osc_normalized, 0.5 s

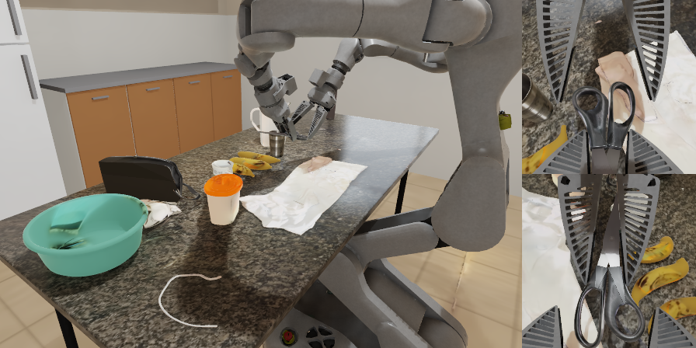R 473 -98 158, 27 54 -79, 96 -23 17, 90. L 486 -42 151, -1 -60 -80, -95 24 -17, 38. Camera -111 962 505, 53 -75 -40, -81 -58 0

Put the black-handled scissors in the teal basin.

[0.040, -0.410, 0.232, 0.004, 0.000, -0.002, -0.52, 0.042, 0.140, 0.031, 0.003, 0.020, 0.132, 0.54]
